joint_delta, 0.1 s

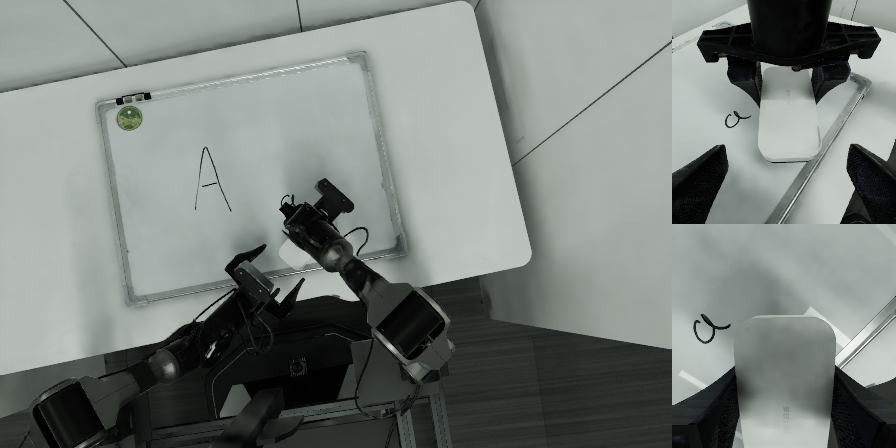R joints 35 101 -60 -5 53 88, 267 -148 90, 4 -3 -100, -78 -62 -1, 56. L joints -68 100 -41 -37 -25 26, 208 -72 126, 52 -65 -56, -79 -62 -1, 91. Camera 142 -173 1363, 10 -1 -99, -18 -98 0

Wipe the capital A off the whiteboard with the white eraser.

R500500500500500500488 L509559447514494483494
